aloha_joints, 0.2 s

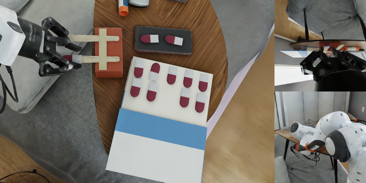R joints 130 -3 -152 -124 -53 135 98, 532 -319 45, 9 -62 -78, 99 14 1, 42. Camera 299 -480 629, 27 0 -96, 10 -99 3
[2.277, -0.059, -2.654, -2.166, -0.933, 2.359, 1.703, 0.48]

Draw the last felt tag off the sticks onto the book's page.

[2.275, -0.056, -2.657, -2.167, -0.933, 2.365, 1.700, 0.48]
